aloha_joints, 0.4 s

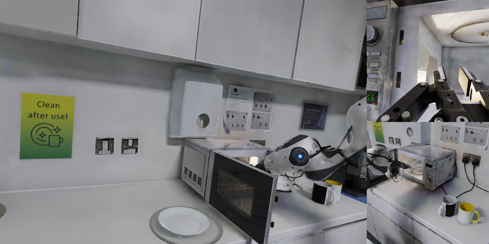R joints -3 -2 20 -132 -101 146 122, 628 111 167, 83 -34 -45, 36 93 -4, 25. Camera -121 975 474, 86 -50 -10, -49 -87 11
[-0.054, -0.031, 0.349, -2.310, -1.767, 2.540, 2.121, 0.29]

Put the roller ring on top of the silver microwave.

[-0.062, 0.219, 0.329, -2.125, -1.938, 2.483, 2.261, 0.29]
